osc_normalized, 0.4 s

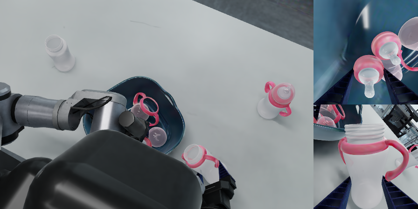R 271 -137 76, 78 37 -51, 61 -60 51, 60. L 247 66 47, 9 -15 -98, 99 -4 10, 60. Camera 90 -62 1037, 28 14 -95, 44 -90 0

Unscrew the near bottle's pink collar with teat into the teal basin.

[0.000, 0.000, 0.000, 0.000, 0.000, 0.000, 0.62, 0.003, 0.002, -0.014, 0.005, -0.002, 0.002, -0.46]
